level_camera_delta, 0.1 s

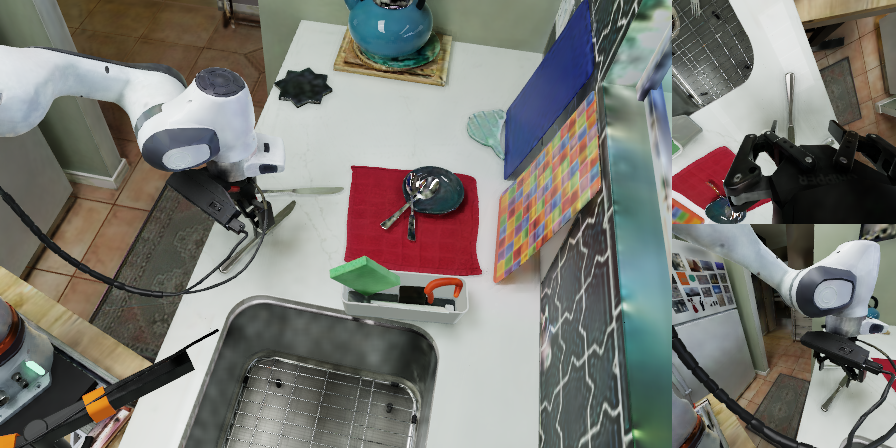R -166 895 670, -2 100 1, -77 -3 64, 88. Camera 958, 1 80 60, 100 -1 0

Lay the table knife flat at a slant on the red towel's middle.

R515500497498499497500
